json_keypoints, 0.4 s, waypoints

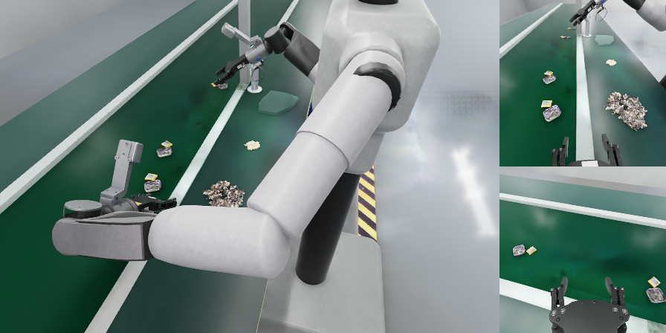R 468 -327 140, 80 20 -57, 25 -97 1, 70. L 430 240 71, 0 -80 -61, -100 0 1, 64. Camera 65 684 663, 20 -71 -67, -96 -27 0
{"right": {"points": [372.0, -351.4, 208.2, 456.4, -283.4, 139.6, 479.0, -371.0, 140.3]}, "left": {"points": [431.0, 335.7, 144.1, 388.6, 240.2, 71.8, 472.3, 240.4, 71.0]}}

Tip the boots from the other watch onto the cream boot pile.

{"left": {"points": [429.9, 342.8, 145.0, 386.8, 248.0, 71.9, 471.3, 247.6, 71.4]}}
